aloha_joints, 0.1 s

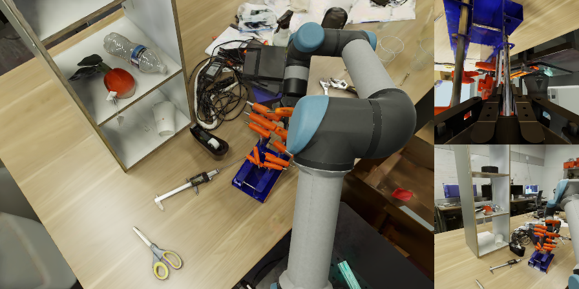R joints -225 -40 61 -46 -87 2, 465 -261 162, -60 68 -42, -76 -65 1, 10. Camera 214 228 1048, 36 -28 -89, -64 -76 -2
[-3.934, -0.690, 1.065, -0.809, -1.516, 0.039, 0.12]

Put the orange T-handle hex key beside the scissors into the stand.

[-3.909, -0.686, 1.071, -0.838, -1.556, 0.065, 0.00]
